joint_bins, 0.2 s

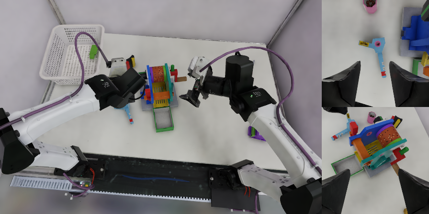R joints 24 65 57 -20 -38 -34, 273 -83 253, 37 85 -37, 92 -29 25, 85. L joints -47 78 65 -55 -41 -52, 259 161 169, 67 23 -70, 27 -96 -5, 49. Camera -122 -14 829, 46 2 -89, 7 -100 1

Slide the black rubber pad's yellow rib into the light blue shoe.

128 128 128 128 128 128 254 150 133 136 144 154 170 162
